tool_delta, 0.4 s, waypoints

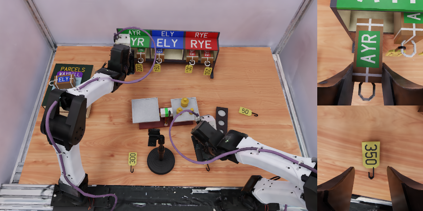R 178 910 315, -9 91 40, 97 -1 25, 52. L -144 829 687, 0 50 87, 100 2 -1, 37. Camera 965, 0 86 50, 100 0 0

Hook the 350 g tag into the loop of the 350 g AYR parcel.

R500500500500500500501 L505501514500500501487
